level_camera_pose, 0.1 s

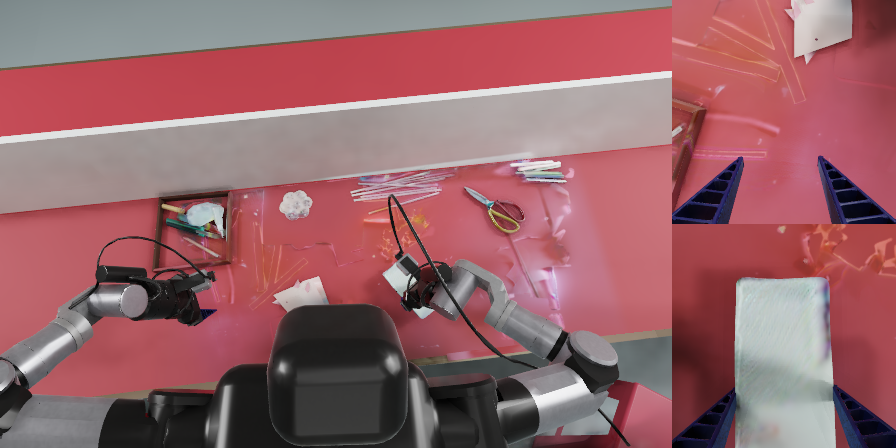R 202 1167 270, -22 94 25, 75 0 66, 74. L -337 1093 228, 47 86 21, 40 0 -92, 62. Camera 1230, -1 93 37, 100 1 0
R551792317478594525575500566074 L416773307547586521540500408062

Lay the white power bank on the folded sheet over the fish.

R543789320475594524568500574058 L416773307547586521540500408063
